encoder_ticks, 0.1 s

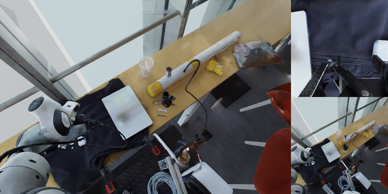R joints 51 63 -42 -94 40 124 0, 574 120 77, -23 -18 -96, 10 97 -20, 65. Camera 231 -21 967, 34 -24 -91, -57 -82 0
2631,2768,1570,973,2503,3463,2052,65

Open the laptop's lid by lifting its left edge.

2673,2819,1524,963,2450,3506,2094,65
